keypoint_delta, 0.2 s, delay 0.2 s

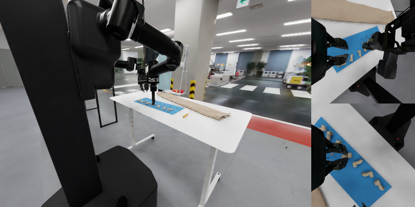R -19 339 965, 0 100 0, -5 0 100, 16. L -99 256 1084, 24 87 -44, -94 10 -32, 19. Camera 361, 0 33 94, 100 0 0

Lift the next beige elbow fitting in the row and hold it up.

R499490499501501486500501514 L500500500496501499504500502
